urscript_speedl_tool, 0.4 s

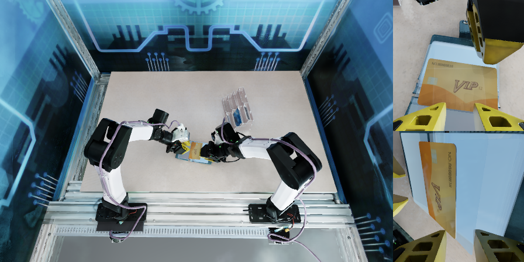R 23 923 396, -68 73 7, 73 68 -7, 24. L -50 912 440, 81 57 -11, -6 -11 -99, 25. Camera 953, -1 87 50, 100 1 0

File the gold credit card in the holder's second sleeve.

speedl(in_tool([0.000, 0.001, 0.001, 0.00, 0.00, 0.00]), a=5) # right
rq_move(190) # right
speedl(in_tool([0.004, -0.004, -0.009, 0.08, -0.09, -0.73]), a=5) # left
rq_move(217) # left
